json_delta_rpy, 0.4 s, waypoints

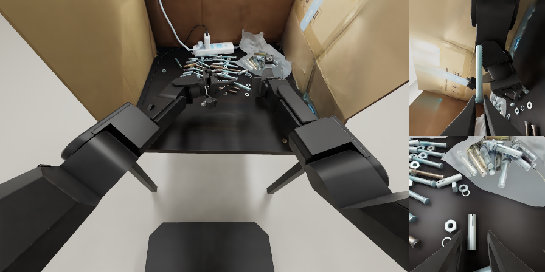R 760 -197 23, 75 2 -66, 3 -100 0, 31. L 659 -68 136, 16 -98 8, -24 -11 -96, 9. Base. Camera 220 25 555, 50 0 -87, -1 -100 0

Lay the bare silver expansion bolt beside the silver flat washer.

{"right": {"position": {"x": -34.9, "y": -7.8, "z": 24.9}, "rotation": {"roll": -0.1, "pitch": -0.8, "yaw": 1.8}, "grip": 0.32}, "left": {"position": {"x": -4.4, "y": -2.1, "z": -4.1}, "rotation": {"roll": 4.9, "pitch": 9.4, "yaw": 6.1}, "grip": 0.00}, "base": {"forward": 0.0, "left": 0.0, "turn_left": 0.1}}
